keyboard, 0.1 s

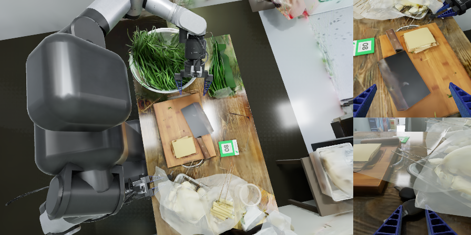R -68 1044 -80, 93 21 29, 29 0 -96, 33. L 73 855 318, -3 58 -81, -100 1 4, 103. Camera 1057, 0 97 23, 100 0 0

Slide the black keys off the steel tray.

R> a10 s6 x11
